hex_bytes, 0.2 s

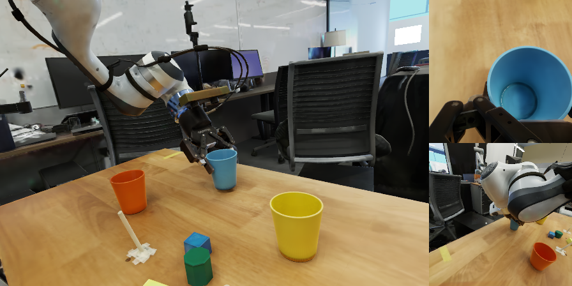R -5 229 597, 44 75 -49, -76 1 -65, 75. Camera 291, -3 27 96, 99 12 0

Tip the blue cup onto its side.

8157E777181E6597CD9B6
